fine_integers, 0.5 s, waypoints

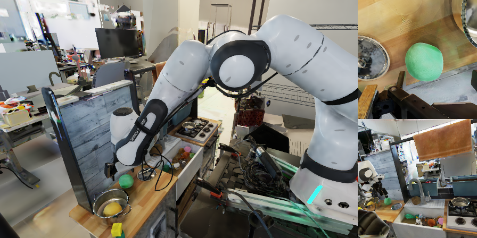R 685 225 81, 20 -1 -98, 30 95 5, 85. Camera 143 604 669, 49 -75 -44, -84 -54 0
68514,22483,8095,4572,29096,321,8500

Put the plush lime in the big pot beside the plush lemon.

68903,21218,8876,3607,28750,423,8465
